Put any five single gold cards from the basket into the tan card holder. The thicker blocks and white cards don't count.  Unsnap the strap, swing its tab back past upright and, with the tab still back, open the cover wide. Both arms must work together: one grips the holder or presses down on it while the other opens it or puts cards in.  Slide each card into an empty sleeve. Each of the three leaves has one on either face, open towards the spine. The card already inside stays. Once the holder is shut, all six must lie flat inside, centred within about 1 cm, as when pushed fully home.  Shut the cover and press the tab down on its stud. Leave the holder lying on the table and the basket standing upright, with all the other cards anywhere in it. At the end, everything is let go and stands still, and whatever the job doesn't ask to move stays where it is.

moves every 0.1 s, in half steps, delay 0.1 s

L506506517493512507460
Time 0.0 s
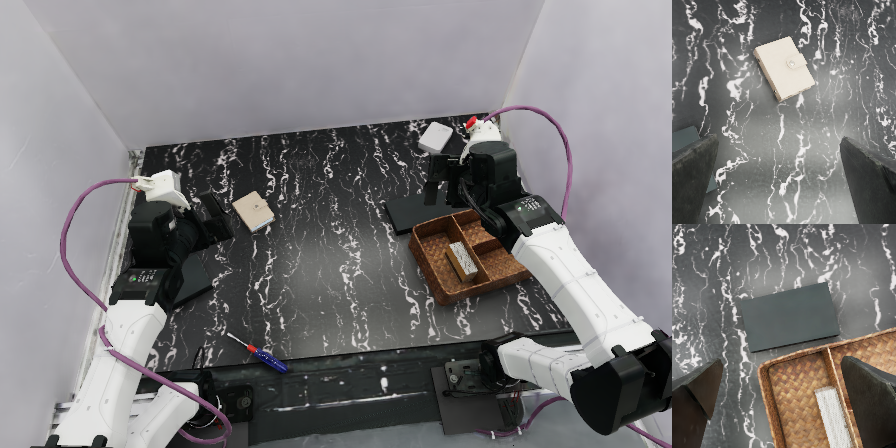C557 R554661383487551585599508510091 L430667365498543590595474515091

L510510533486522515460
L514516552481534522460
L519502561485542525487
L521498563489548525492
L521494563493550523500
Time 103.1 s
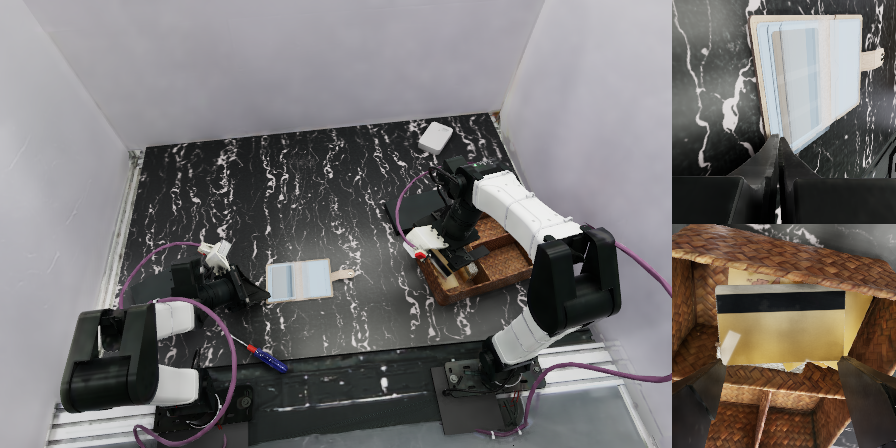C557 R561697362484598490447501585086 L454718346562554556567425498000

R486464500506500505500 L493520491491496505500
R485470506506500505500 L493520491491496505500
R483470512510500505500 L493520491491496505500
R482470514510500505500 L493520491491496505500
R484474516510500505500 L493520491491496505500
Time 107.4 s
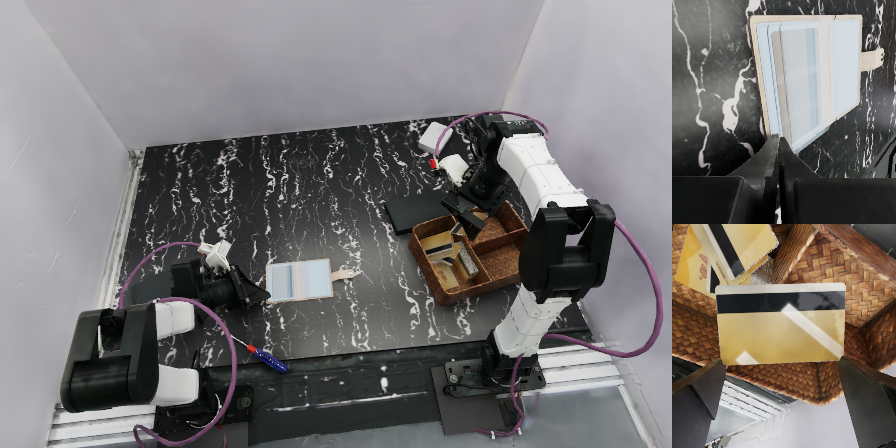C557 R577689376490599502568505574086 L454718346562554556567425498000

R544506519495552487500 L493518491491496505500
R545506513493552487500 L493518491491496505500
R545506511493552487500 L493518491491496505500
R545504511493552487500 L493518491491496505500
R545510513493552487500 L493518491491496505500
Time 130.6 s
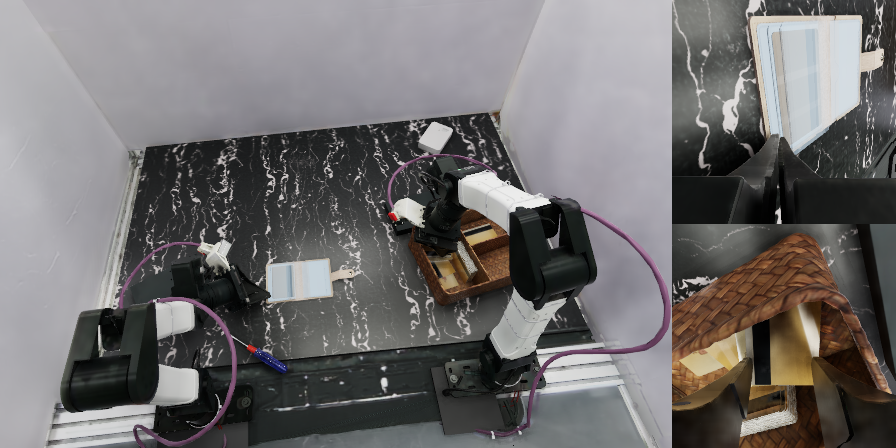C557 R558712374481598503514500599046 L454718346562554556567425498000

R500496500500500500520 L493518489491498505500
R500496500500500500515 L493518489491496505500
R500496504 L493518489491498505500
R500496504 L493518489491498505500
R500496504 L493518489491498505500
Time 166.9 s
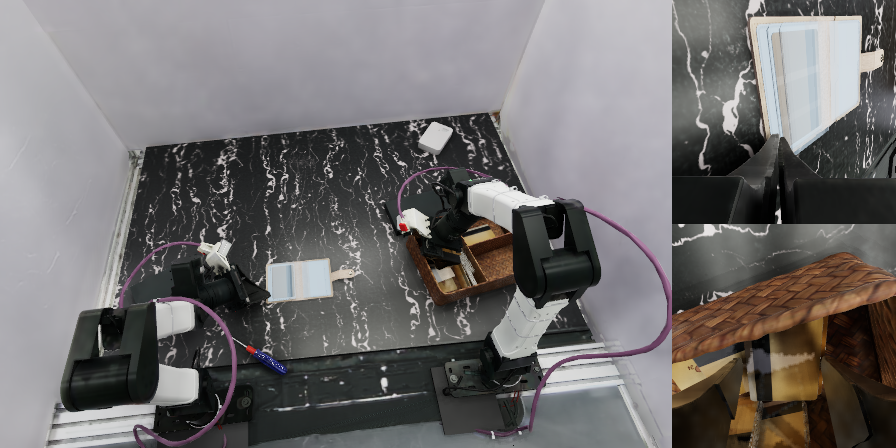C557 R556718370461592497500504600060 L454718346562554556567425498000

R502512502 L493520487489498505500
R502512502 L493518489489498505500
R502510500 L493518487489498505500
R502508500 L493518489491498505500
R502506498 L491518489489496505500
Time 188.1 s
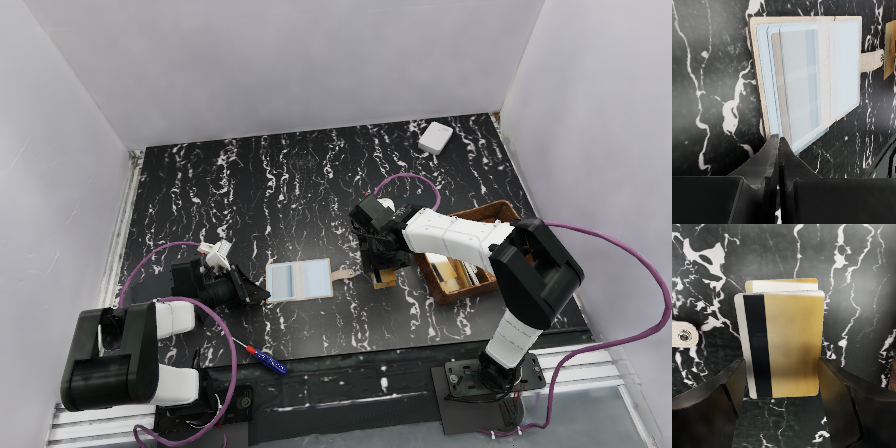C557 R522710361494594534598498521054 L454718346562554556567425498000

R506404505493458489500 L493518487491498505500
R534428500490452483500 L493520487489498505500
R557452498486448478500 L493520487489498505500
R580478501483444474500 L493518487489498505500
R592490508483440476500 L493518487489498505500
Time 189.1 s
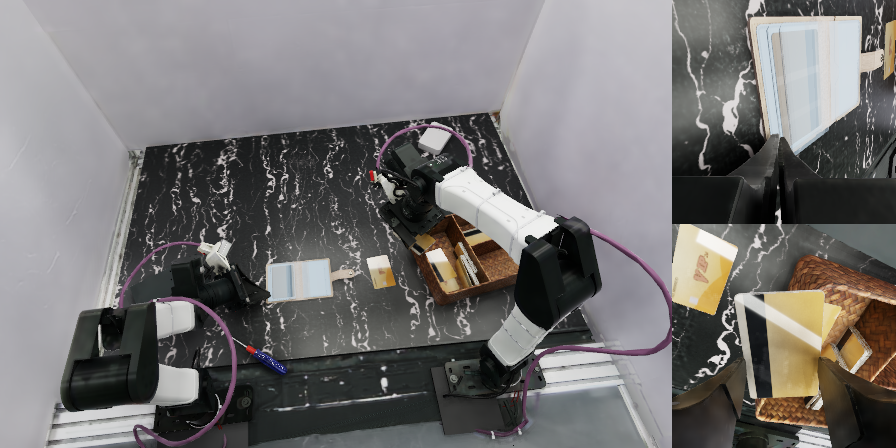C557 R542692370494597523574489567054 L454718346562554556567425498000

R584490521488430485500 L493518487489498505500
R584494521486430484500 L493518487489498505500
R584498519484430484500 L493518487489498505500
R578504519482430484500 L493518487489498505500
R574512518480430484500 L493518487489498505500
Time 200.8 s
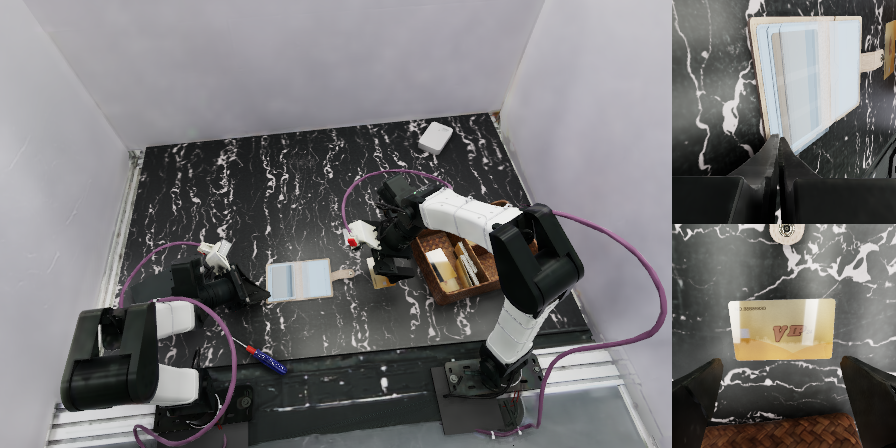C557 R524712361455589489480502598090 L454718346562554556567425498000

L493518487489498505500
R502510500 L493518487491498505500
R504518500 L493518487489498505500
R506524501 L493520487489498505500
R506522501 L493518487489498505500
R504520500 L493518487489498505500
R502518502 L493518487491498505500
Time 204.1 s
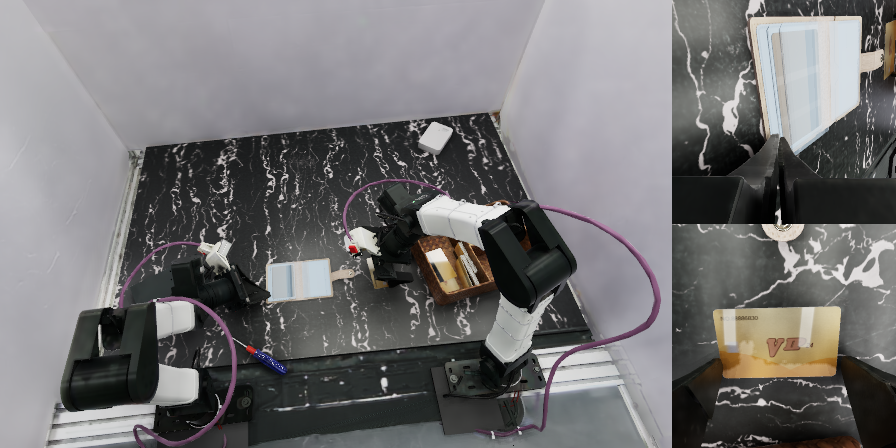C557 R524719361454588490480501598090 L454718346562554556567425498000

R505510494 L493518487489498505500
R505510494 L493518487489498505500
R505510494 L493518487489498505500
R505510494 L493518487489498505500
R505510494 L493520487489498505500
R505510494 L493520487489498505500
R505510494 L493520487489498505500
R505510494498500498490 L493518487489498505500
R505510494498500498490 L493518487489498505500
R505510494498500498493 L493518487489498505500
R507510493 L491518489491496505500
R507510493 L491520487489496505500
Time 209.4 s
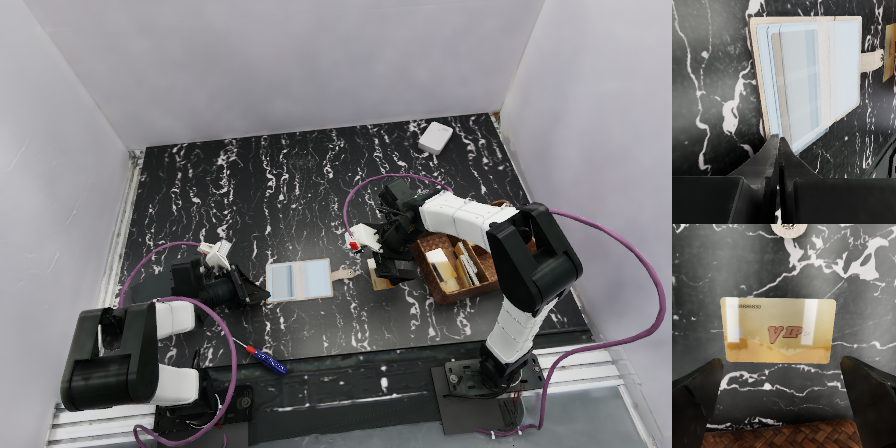C557 R525715361455589489480502598090 L454718346562554556567425498000

L493518487489498505500
R500508498500502500500 L493518487489498505500
R500514498500506500500 L493518487489498505500
R502520496500508500500 L493518487491498505500
R505528490500510498500 L493518487491498505500
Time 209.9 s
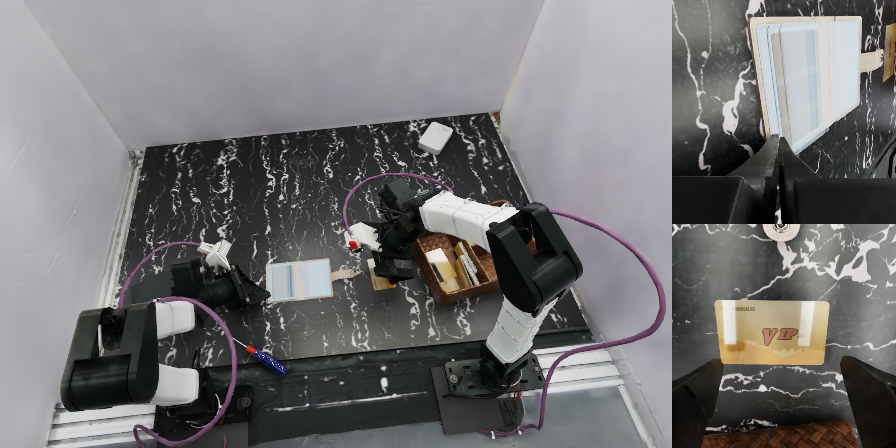C557 R524715362454588491481500598090 L454718346562554556567425498000

R510530485498508498500 L493518487489498505500
R510524485498506498500 L493518487489498505500
R505514489 L493518487489498505500
R503510488 L493518487489498505500
R506508487 L493520487489498505500
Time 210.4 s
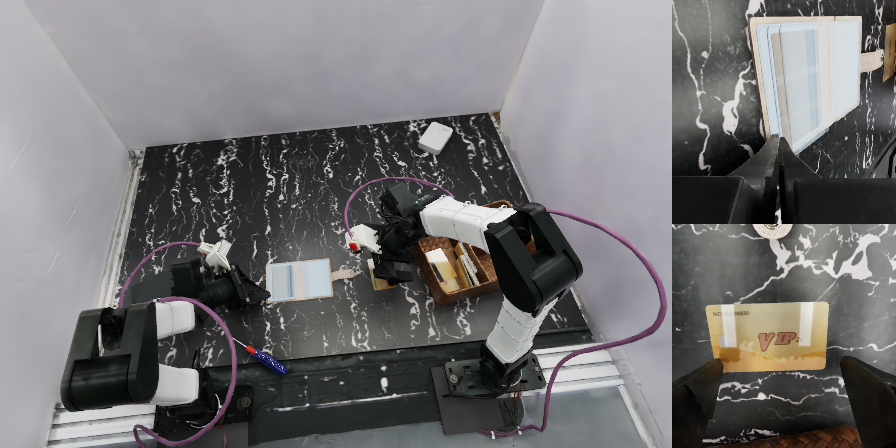C557 R524718362453588494484499599090 L454718346562554556567425498000

R506510485 L493518487491498505500
R506508487 L493518487489498505500
R503502492 L493520487489498505500
R498498496 L493518487489498505500
R498496498 L493518487489498505500
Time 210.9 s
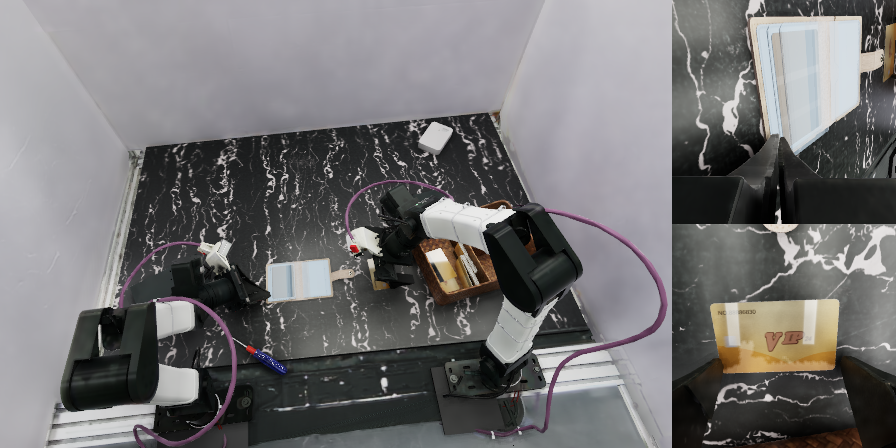C557 R525719361454589493485500599090 L454718346562554556567425498000

R498496498 L493518487489498505500
L493518487489498505500
L493518487489498505500
L493518487491498505500
L493518487491498505500
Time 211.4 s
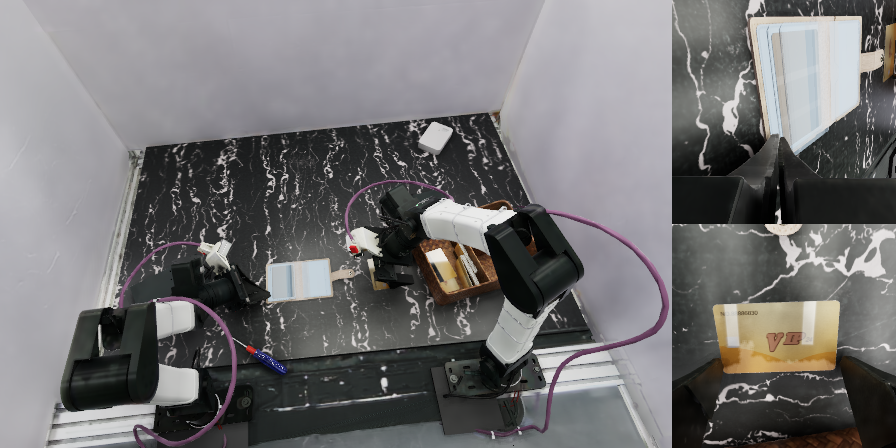C557 R525719360454589493485500599090 L454718346562554556567425498000

L493518487489498505500
R500504498 L493518487489498505500
R500508498 L493520487489498505500
R500512496 L493518487491498505500
R500514496 L493518487489498505500
R500512498 L491520487489498505500
R500510500 L493520487489498505500
R500510498 L493520487489498505500
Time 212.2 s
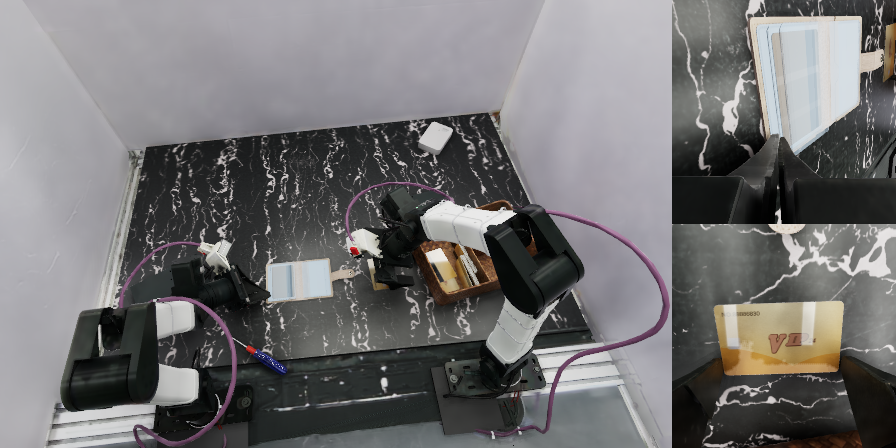C557 R525719360454589493485499599090 L454718346562554556567425498000

R500510498 L493518487489498505500
R500510498 L493518487489498505500
R500510498 L493518487491498505500
R500510498 L493518487489498505500
R500510498 L493520487489498505500
R500508498 L493518487489498505500
R500508498 L493520487489498505500
R500508498 L493518487491498505500
R500508498 L493518487489498505500
R500508498 L493518487489498505500
R500508498498500498491 L493518487489498505500
R500508498498500498491 L493518487491498507500
R500508498498498498492 L493518487489498505500
R502508498 L493518487489498505500
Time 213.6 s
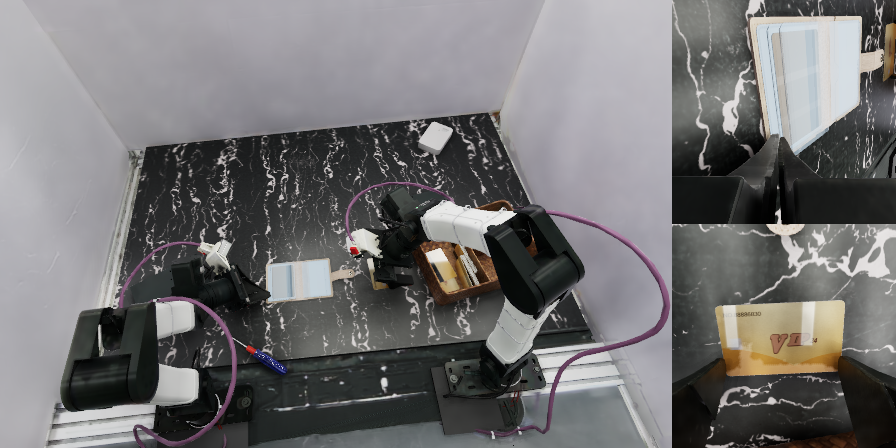C557 R525719360454588494485499599085 L454718346562554556567425498000

R502508498 L491520487489498507500
R502508498 L493518487489498505500
R502508498498500498506 L493518487489498505500
R502508498 L493518487491498505500
R502508500 L493518487489498505500
R502508498 L493518487489498505500
R502508498 L491518487489496505500
R502508498 L493520487489498505500
R502508498 L493520487489498505500
R502508500 L493518487489498505500
R502508500 L493518487489498505500
R502508500 L493520487489498505500
R502508498 L493520487489498505500
R502508498 L493518487491498505500
R502508498 L493520487489498505500
R498494498 L493518487489498505500
R492480495 L493518487489498505500
R481464494 L493520487489498507500
R469450493 L493520487489498505500
R448430494 L491518487489498505500
R432414500 L491518487491496505500
R420422497498506504500 L493518487489498505500
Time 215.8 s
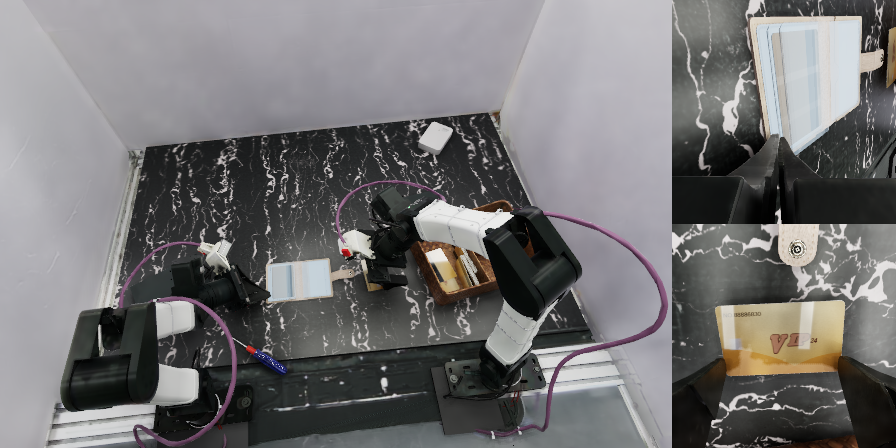C557 R518714359455589493482499598085 L454718346562554556567425498000

R416438493495508506500 L495518487489498505500
R441462491494510503500 L493520487489498505500
R439472491492512503500 L493518487491498505500
R428470496493512505500 L493518487489498505500
R425464502497512508500 L493518487489498505500
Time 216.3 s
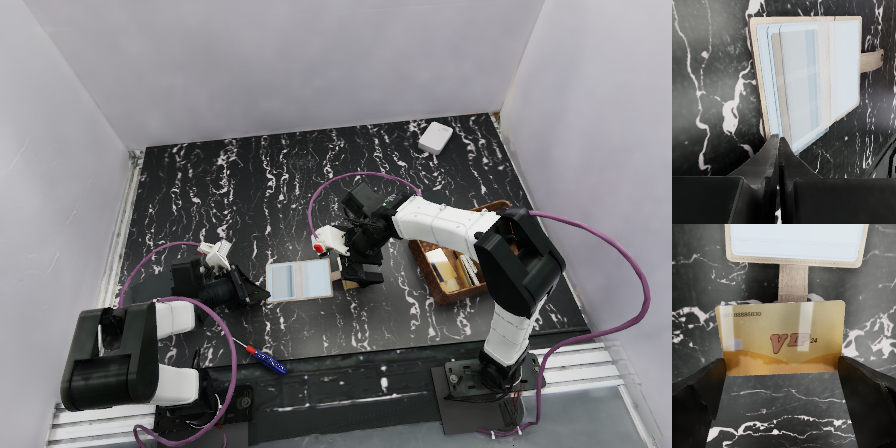C557 R504710356454588491483501599085 L454718346562554556567425498000

R417464501497510510500 L493518487489498505500
R421462503499512512500 L493518487491498505500
R419462509499510512500 L493520487489498505500
R438462511501510512500 L493518487489498505500
R444462512503508512500 L493518487489498505500
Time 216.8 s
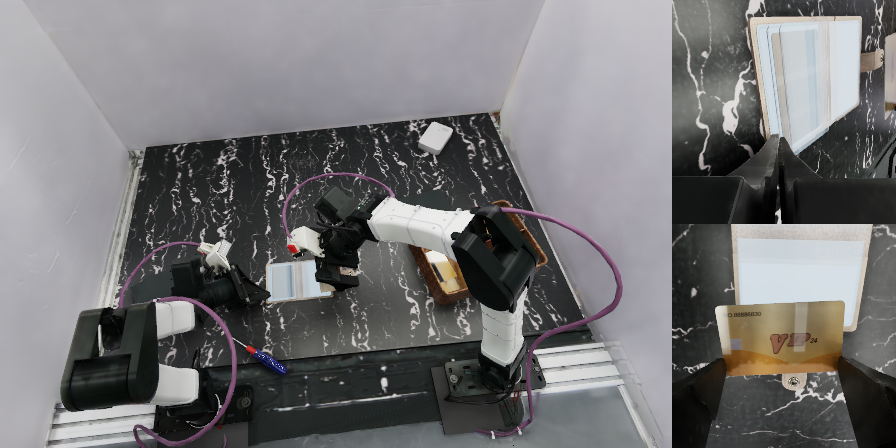C557 R492710354453587489485504599085 L454718346562554556567425498000

R452462513503508512500 L493518487491498505500
R450462515503508512500 L493518487489498505500
R450462515503506512500 L493518487489498505500
R456464513503506510500 L493518487489498505500
R460462514503506510500 L493518487489498505500
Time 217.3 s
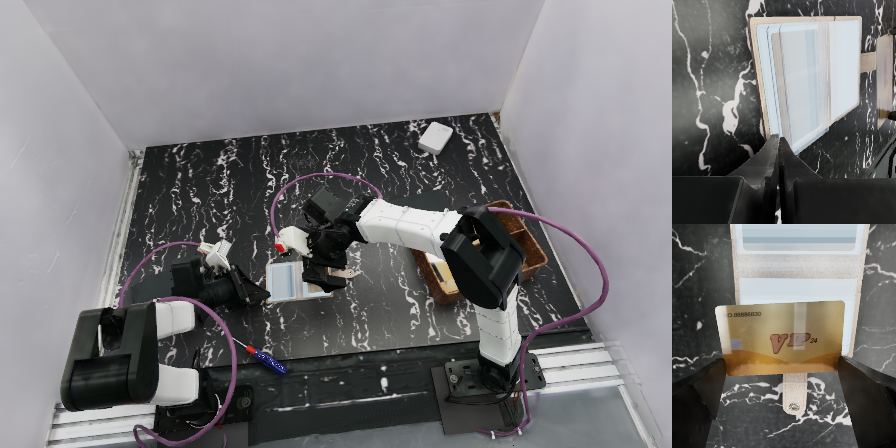C557 R485709353451586489487505599085 L454718346562554556567425498000

R462462514503506510500 L493520487489498505500
R462462514505506511500 L493520487489498505500
R462462514505506511500 L493518487489498505500
R468462515505504511500 L493518487489498505500
R472462515505504511500 L493518487489498505500
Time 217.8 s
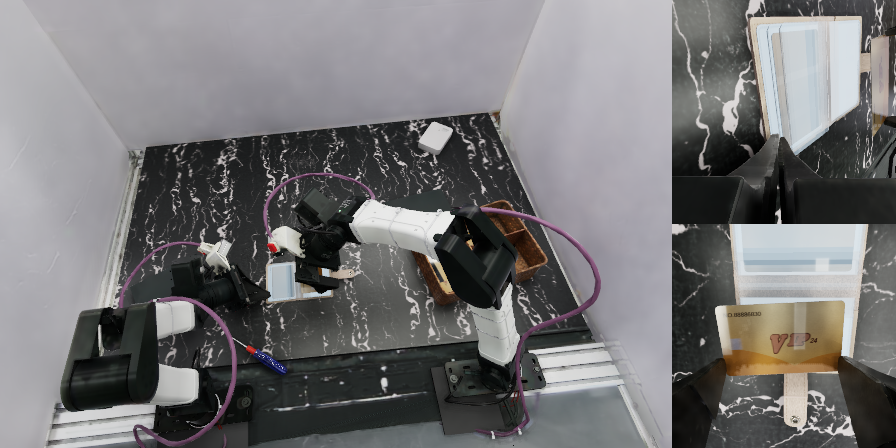C557 R482709353450586490488505599085 L454718346562554556567425498000

R478464518505504511500 L493520487489498505500
R480464518505504511500 L493518487489498505500
R480464518505504511500 L491518487491498505500
R480464518505504511500 L493518487489498505500
R482466516503502508500 L493518487489498505500
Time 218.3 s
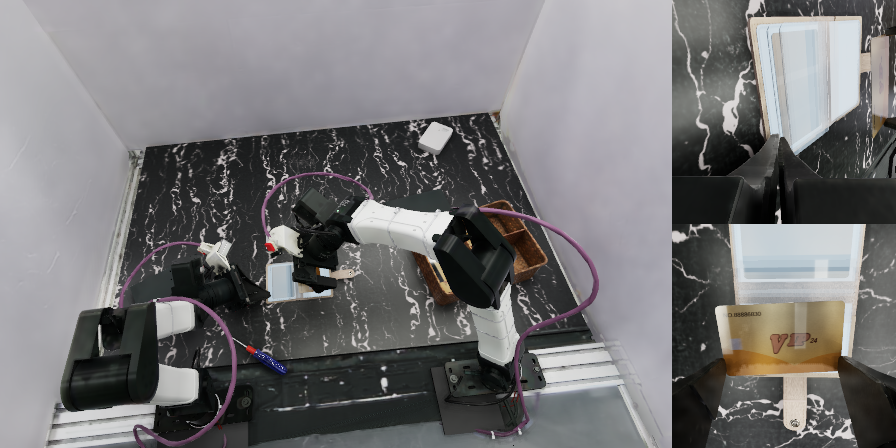C557 R480708353449585491488504599085 L454718346562554556567425498000

R489476511503502506500 L493518487489498505500
R497486506 L493518487491498505500
R506496501 L493518487491498505500
R506498501 L493518487489498505500
R506498499 L493518487489498505500
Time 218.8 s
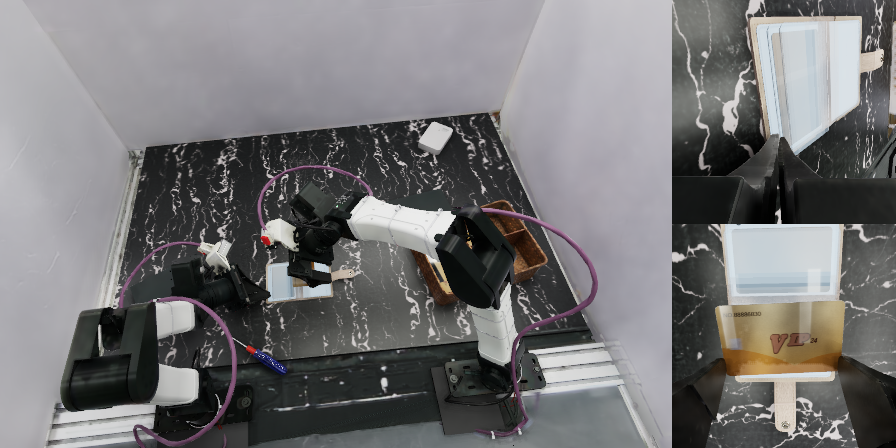C557 R478705355446584492489502599085 L454718346562554556567425498000

R506498499 L493520487489498505500
R504498496 L493518487491498505500
R504498496 L493518487491498505500
R504498496 L493520487489498505500
R504498496 L493520487489498505500
R504500496 L493518487491498505500
R504500496 L493518487489498505500
R504506496502500486500 L493518487489498505500
R504512496503502474500 L493520487489498505500
R502516500506502462500 L493518487489498505500
R496526502509502455500 L493518487489498505500
R500546496505502452500 L493518487489498505500
R513558491503504452500 L493518487489498505500
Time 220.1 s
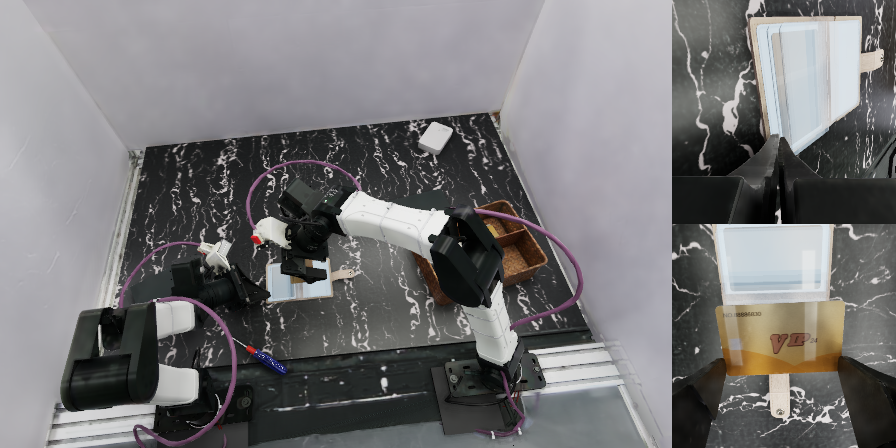C557 R476704356458591497489499599085 L454718346562554556567425498000

R519550494500504462500 L493518487491498505500
R514540498501504470500 L493518487491498505500
R506534499503502476500 L493520487489498505500
R498534500502502478500 L493518487489498505500
R494536497502500482500 L493518487489498505500
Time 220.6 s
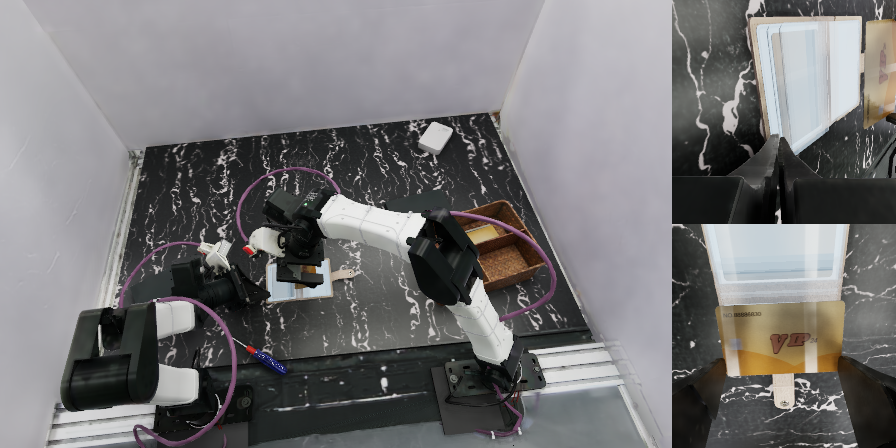C557 R478708355471596498491500600085 L454718346562554556567425498000

R496532496502500484500 L493518487489498505500
R502528496501500488500 L493518487489498505500
R500522498501500490500 L493518487491498505500
R498520498501500492500 L493520487489498505500
R498520498501500492500 L493518487489498505500
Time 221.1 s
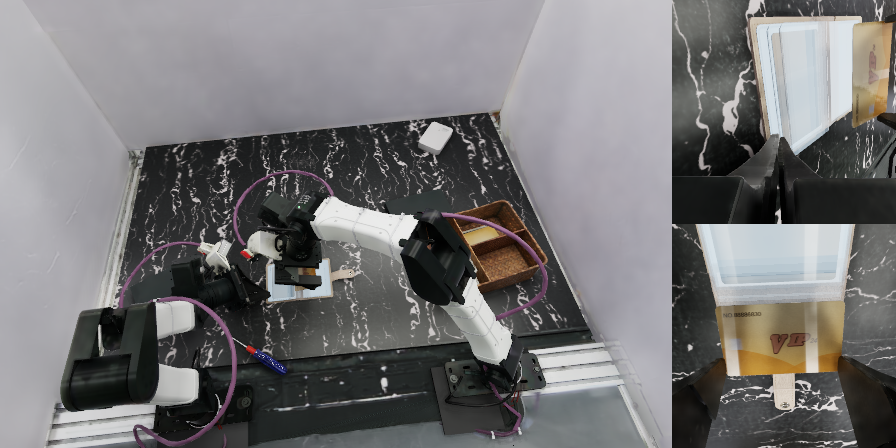C557 R478710355475597498491499600085 L454718346562554556567425498000

R498520498501500494500 L493518487489498505500
R498516498 L493520487489498505500
R500506500 L493520487489498505500
L493518487491498505500
R498496502 L493518487491498505500
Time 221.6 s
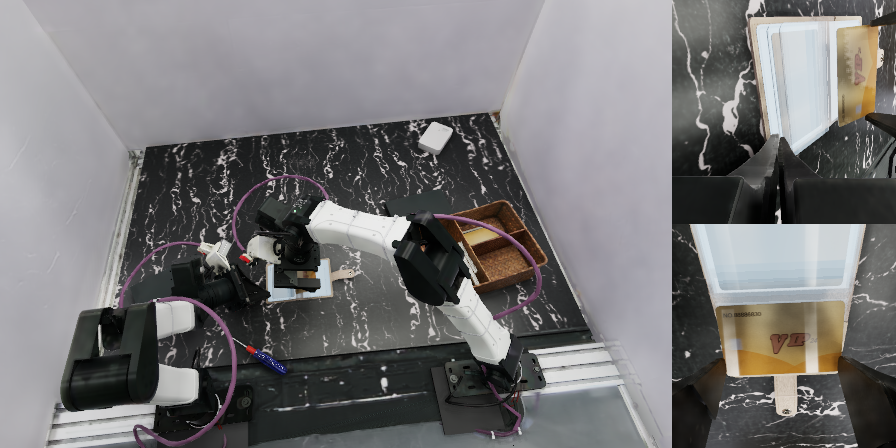C557 R478712355479598499491499600085 L454718346562554556567425498000

L493518487489498505500
L493518487489498505500
L493518487489498505500
R498500500 L493518487491498507500
R496502500 L493518487489498505500
R494504499 L491520487489496505500
R492506499 L491518487489498505500
R492508499 L493518487491498505500
R494508497 L493520487489498505500
R496506498 L493518487489498505500
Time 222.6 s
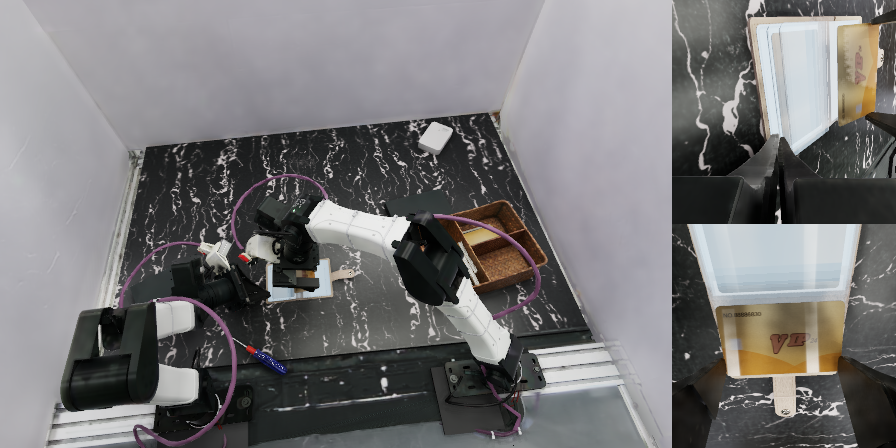C557 R477712355478598499491499600085 L454718346562554556567425498000

R496504500 L493518487489498505500
R496504500 L493518487489498505500
R496504500 L493518487489498505500
R496504500 L493518487489498505500
R496504500 L493520487489498505500
R496502500 L493518487489498505500
R496500502 L493518487489498505500
R496500502 L493518487491498505500
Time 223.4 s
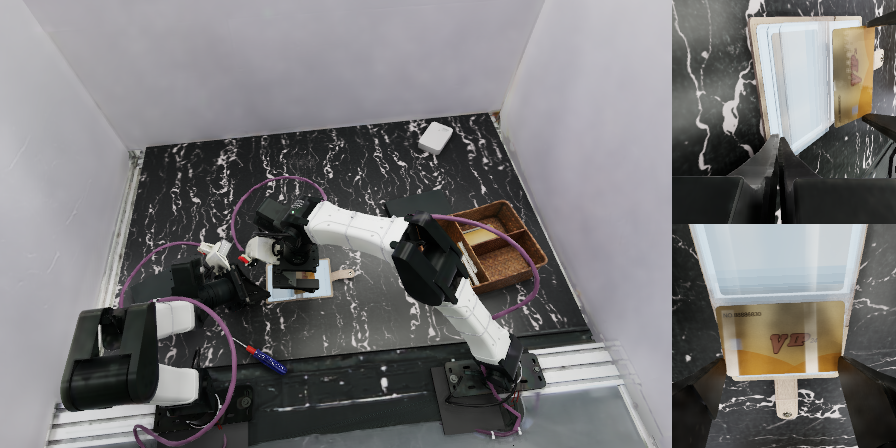C557 R477713355479598498491500600085 L454718346562554556567425498000

R496500502 L493520487489498505500
L493520487489498505500
L493518487489498505500
L493518487491498505500
L493518487489498505500
L493518487489498505500
R500502500 L493520487489498505500
R500506500 L493518487491498505500
R500506500 L493518487489498505500
R502506498 L493518487489498505500
R502504498 L493518487491498505500
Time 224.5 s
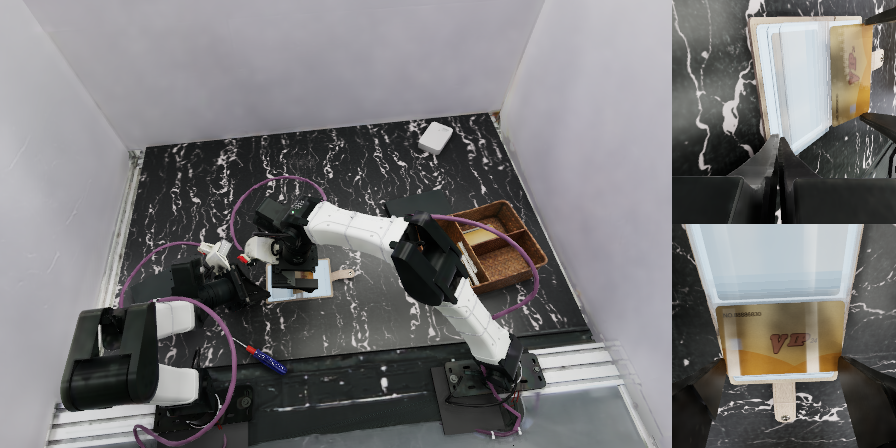C557 R476713355478597499491499600085 L454718346562554556567425498000

R504504498 L493520487489498505500
R504504496 L493518487489498505500
R504504496 L493518487489498505500
R504504496 L493518487491498505500
R504504498 L493520487489498505500
R504504498 L493518487489498505500
R504504498 L493520487489498505500
R504504498 L493518487489498505500
R504504498 L493518487489498505500
R504504498 L493518487489498505500
R506506499 L493518487489498505500
R508510499 L493518487489498505500
R506508499 L493518487491498505500
L493518487489498505500
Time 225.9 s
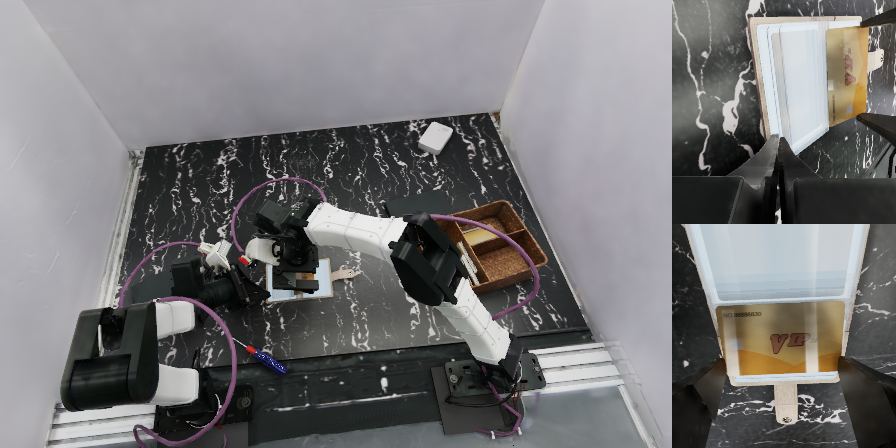C557 R478715354479598498491500600085 L454718346562554556567425498000

R498494504 L493518487489498505500
R496494504 L493520487489498505500
R498494504 L493518487491498505500
R498494504 L493518487489498505500
R500494502 L493518487489498505500
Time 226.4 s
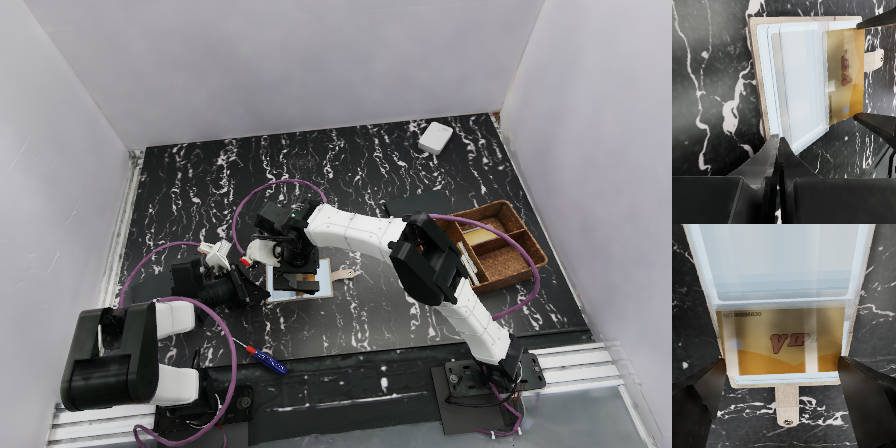C557 R477716355479598498491500600085 L454718346562554556567425498000

R500494502 L493518487489498505500
R500494502 L493518487489498505500
R500494502 L493518487489498505500
R500494502 L493518487491498505500
R500494502 L493520487489498505500
R500494502 L493518487489498505500
R500494502 L493518487489498505500
R500494502 L493518487489498505500
R500494502 L491518487491498505500
R504494502 L493520487489498505500
R508494501 L493518487489498505500
R512494501 L493518487489498505500
R516492500 L493518487489498505500
R512482503 L493520487489498505500
R510474503 L493518487489498505500
R504468502 L493518487489498505500
R504466502 L493518487489498505500
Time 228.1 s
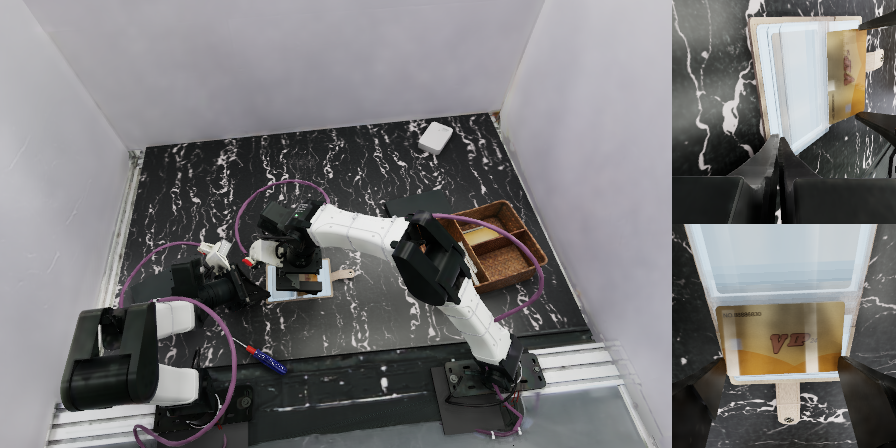C557 R479715354479598499491499600085 L454718346562554556567425498000

R504470502 L493518487491498505500
R502472502 L493520487489498505500
R500472504 L493518487491498507500
R500474504 L493518487491498505500
R500474504 L493518487489498505500
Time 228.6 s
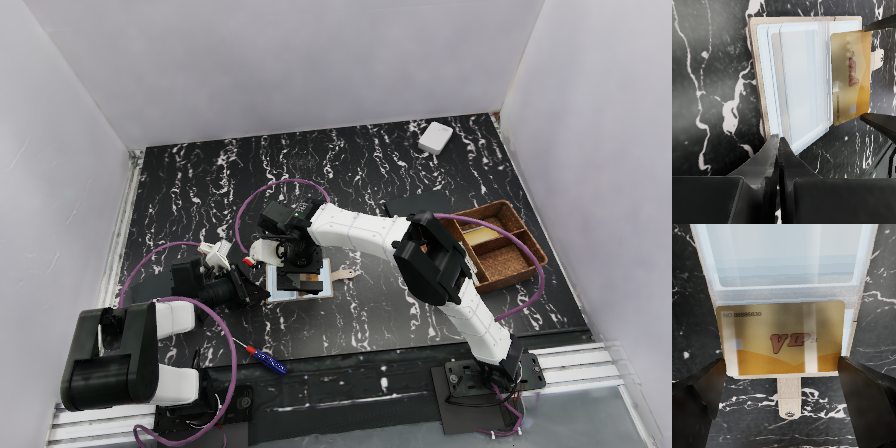C557 R480715354480598498491500600085 L454718346562554556567425498000

R498474504 L491520487489498505500
R498476504 L493520487489498505500
R498480504 L493518487489498505500
R498490500 L493518487489498505500
L493518487489498505500
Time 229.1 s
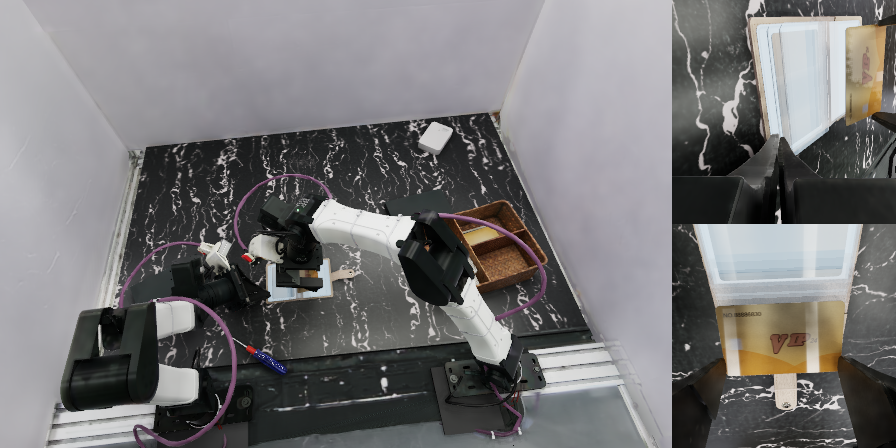C557 R479711355478598499491499600085 L454718346562554556567425498000

R500506498 L493518487489498505500
R500508498 L493518487491498505500
R498506498 L493518487491498505500
R500506498 L493518487489498505500
R500506500 L493520487489498505500
R500506500 L493518487489498505500
R500506500 L493518487489498505500
R500506500 L493518487491498505500
R500506500 L493518487489498505500
R496510500 L493520487489498505500
R492512499 L493518487489498505500
R488514499 L493518487489498505500
R486516500 L493518487489498505500
R484520500 L493518487491498505500
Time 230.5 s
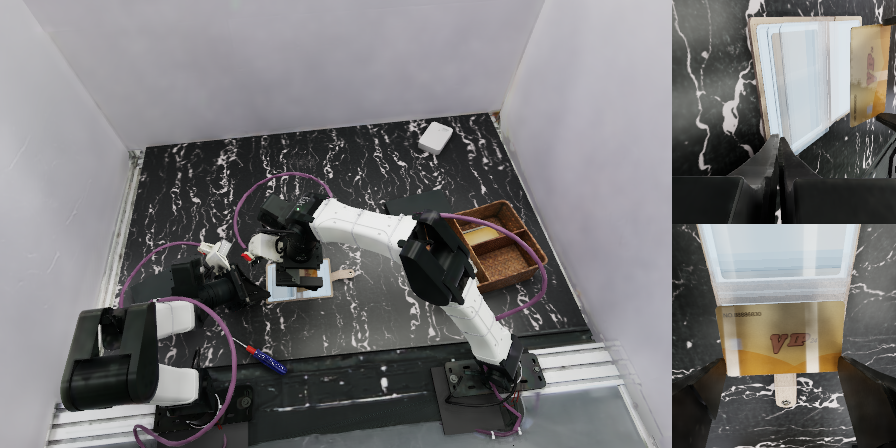C557 R479710355477597499490499600085 L454718346562554556567425498000

R484528498 L493518487489498505500
R490528497 L493518487489498505500
R492526497 L493518487489498505500
R494520495 L493518487491498505500
R492518497 L493518487491498505500
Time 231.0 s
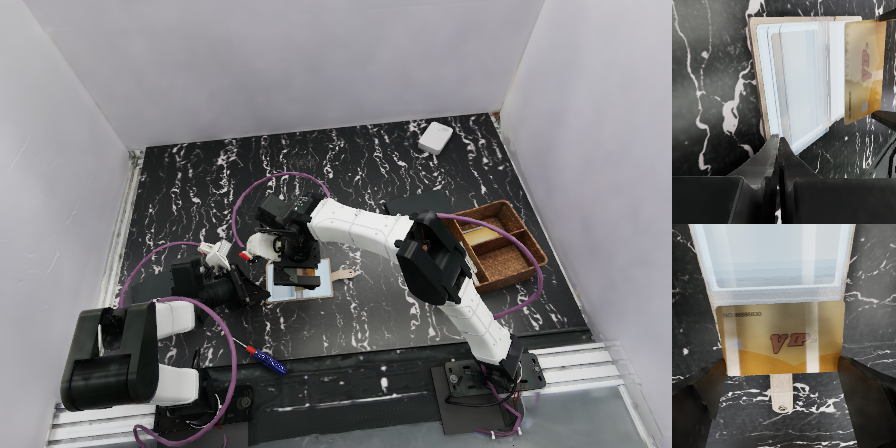C557 R478711356477597499490499600085 L454718346562554556567425498000

R494518497 L493518487489498505500
R494518497 L493520487489498505500
R496518496 L493518487489498505500
R496514496 L493518487489498505500
R494506497 L493518487489498505500
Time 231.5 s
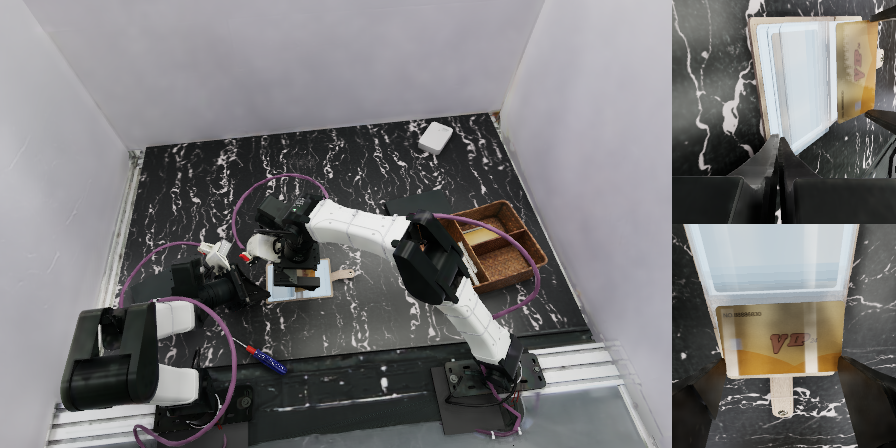C557 R478713356478598498491500600085 L454718346562554556567425498000

R494498497 L493518487489498505500
R494496499 L493518487491498505500
R496498500 L493518487491498505500
L493518487491498505500
L493518487489498505500
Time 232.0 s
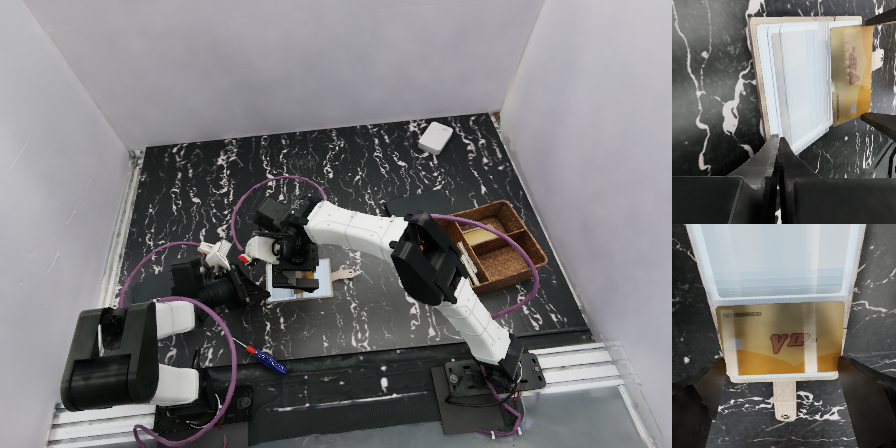C557 R477713355478598498491500600085 L454718346562554556567425498000

L493520487489498505500
L493518487491498505500
L493518487491498505500
R500502500 L493518487489498505500
R498504500 L493520487489498505500
R496506500 L493518487489498505500
R494508499 L493518487489498505500
R494508501 L493518487491498505500
R496506502 L493518487489498505500
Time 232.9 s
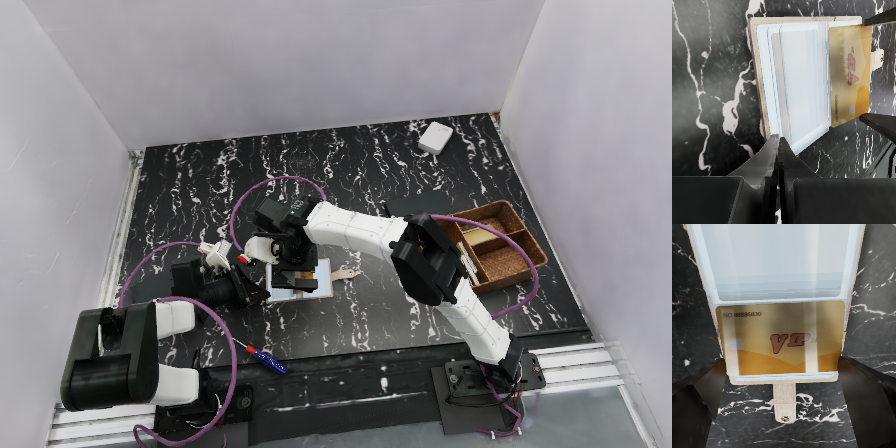C557 R476714355478597498491499600085 L454718346562554556567425498000

R498506502 L493518487489498505500
R498504502 L493518487491498505500
R498502502 L493518487489498505500
L493518487489498505500
L493518487491498505500
L493518487489498505500
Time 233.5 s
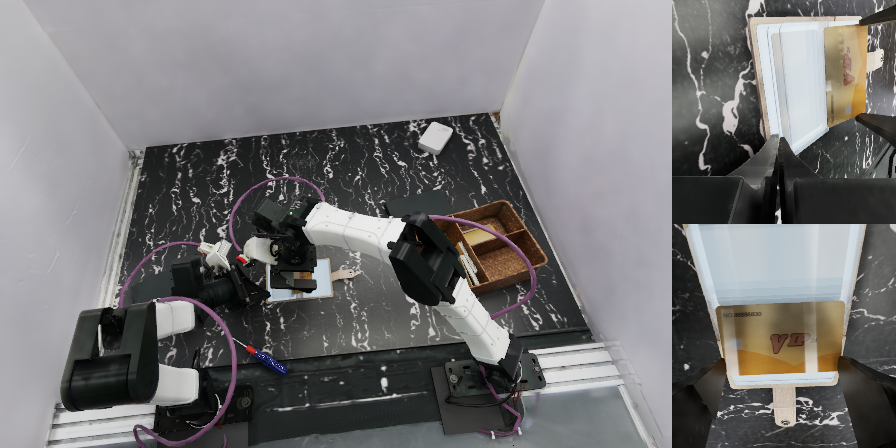C557 R476714355478597498491499600085 L454718346562554556567425498000

L493518487489498505500
L493518487489498505500
L493520487489498505500
L493518487489498505500
L493518487489498505500
R500502500 L493518487491498505500
R498504500 L493520487491498505500
R492506499 L493520487489498505500
R488504499 L493518487489498505500
R486504496 L493518487489498505500
R484504496 L493518487491498505500
R490504497 L493518487489498505500
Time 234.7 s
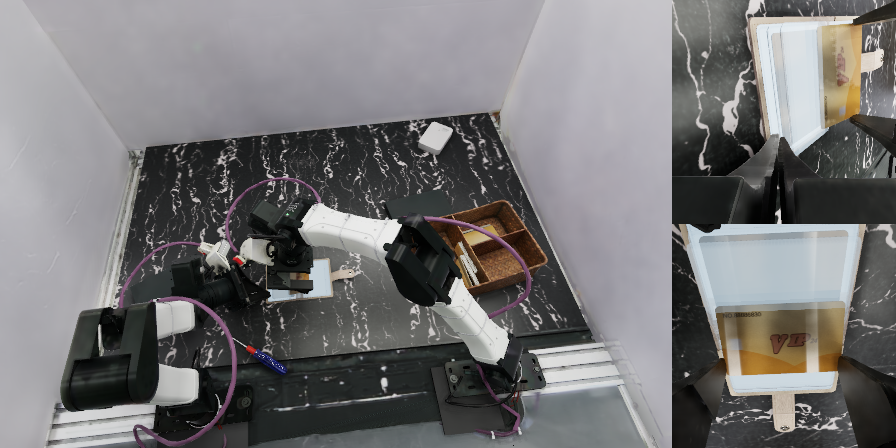C557 R473715355478597499491499600085 L454718346562554556567425498000

R496502498 L493518487489498505500
L493520487489498505500
R504502500 L493520487489498505500
R504502500 L493518487489498505500
R504502498 L493520487489498505500
R504502498 L493518487489498505500
L493518487489498505500
L493518487489498505500
L493518487489498505500
L493518487491498505500
L491520487489498505500
L491520487489498505500
L493518487489498505500
L495518487489498505500
R494502497497500508500 L495518487489498505500
R484502496494502515500 L493518487489498505500
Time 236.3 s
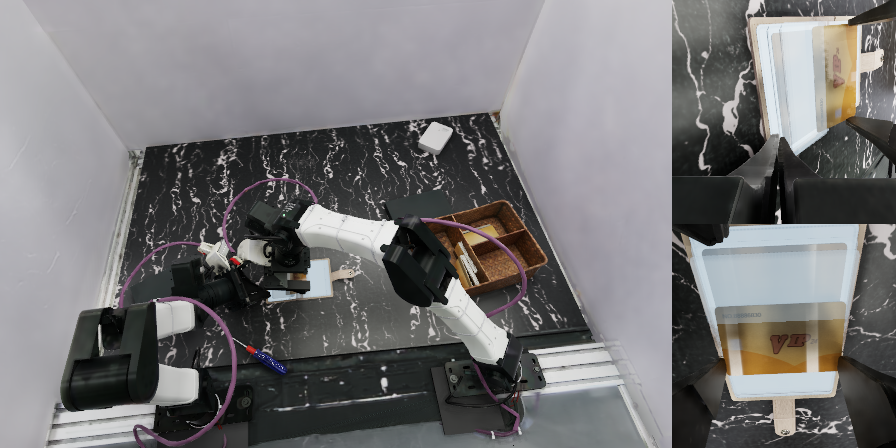C557 R472715355478597499491499600085 L454718346562554556567425498000

R482504496494500517500 L491518487491498505500
R476496497496500520500 L491518487489498505500
R470486497496500520500 L493520487489498505500
R468480496496500520500 L495518487489498505500
R466478498496500520500 L495518487489498505500
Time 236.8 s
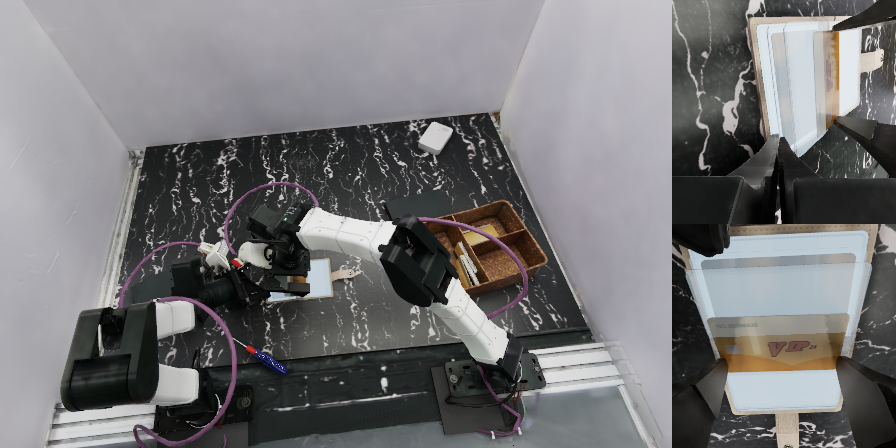C557 R471718354475597498491500600082 L454718346562554556567426498000

R464478498496500518514 L493518487489498505500
R464478496498500518500 L491518487489498505500
R466480498498500518496 L491518487489498505500
R470480501498498516491 L493518487489498505500
R472482499498498514493 L495520487489498505500
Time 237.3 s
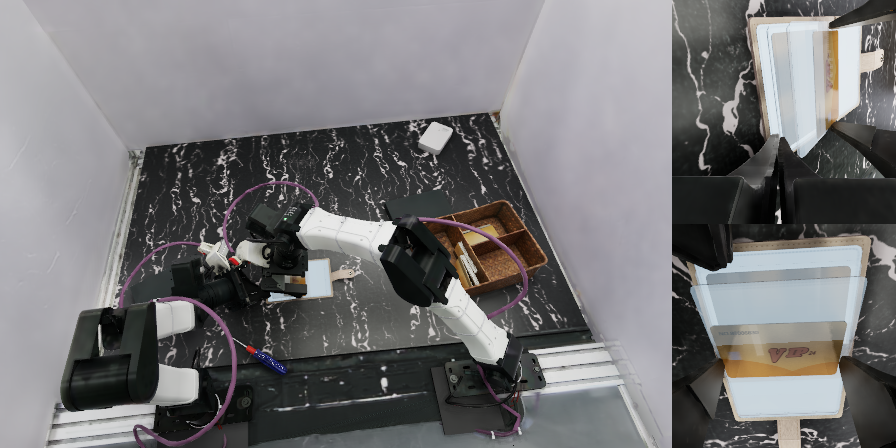C557 R469718354472596498493500600080 L454718346562554556567425498000

R476482497499498512500 L495520487489498505500
R476482497499498512500 L493518487491498505500
R478482498499498512500 L491518487489498505500
R480484498499498510500 L491518487489498505500
R486486498501498508500 L493520487489498505500
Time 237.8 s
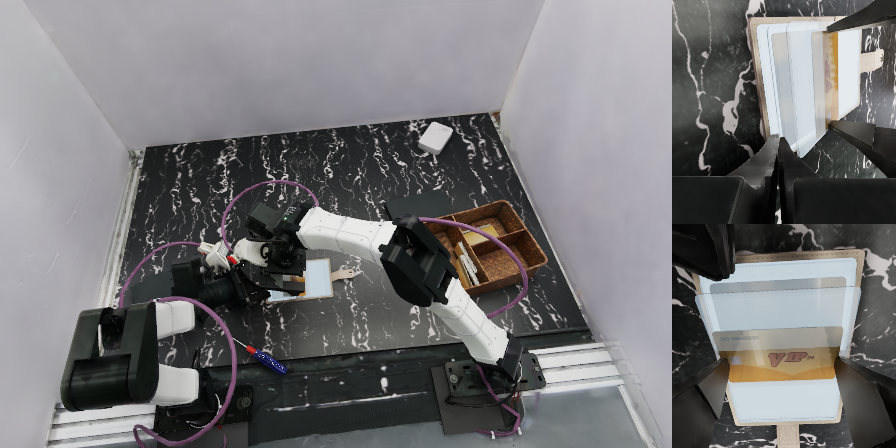C557 R467717354469595496492501600080 L454718346562554556567425498000

R492488501 L495520487489498505500
R498492502 L495518487489498505500
R502492500 L493518487491498505500
R504494500 L491518487489498505500
R504494500 L493520487489498505500
